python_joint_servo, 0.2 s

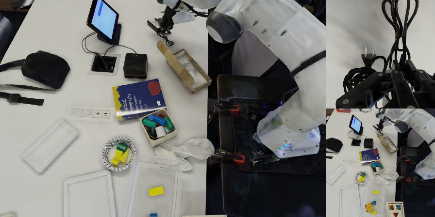R joints -40 75 -29 -61 61 131 -37, 471 -628 100, 34 2 -94, 75 61 28, 16. Camera 416 327 933, 2 -48 -88, -100 -7 2
arm.servo_j([-0.690, 1.311, -0.498, -1.064, 1.068, 2.292, -0.639])
arm.gripper.move(0.016)

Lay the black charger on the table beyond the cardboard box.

arm.servo_j([-0.724, 1.426, -0.515, -0.899, 1.031, 2.257, -0.567])
arm.gripper.move(0.000)
